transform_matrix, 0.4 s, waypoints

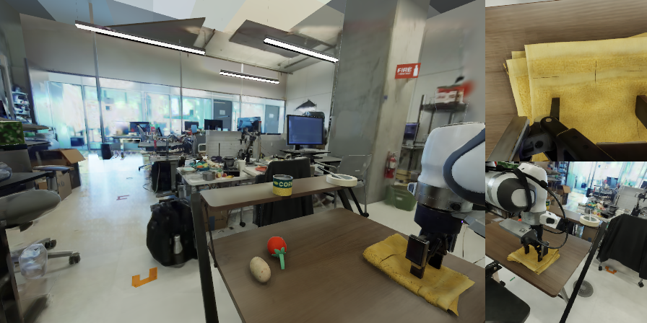R 534 -92 17, -1 -1 -100, 2 100 -1, 77. Camera 361 478 340, 90 -39 -18, -40 -92 3
matrix: -1.000 0.016 -0.012 0.534 0.016 1.000 -0.014 -0.092 0.012 -0.015 -1.000 0.017; gripper: 0.077

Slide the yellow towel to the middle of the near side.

matrix: -1.000 -0.010 -0.003 0.541 -0.010 1.000 0.000 -0.151 0.003 0.000 -1.000 0.002; gripper: 0.076
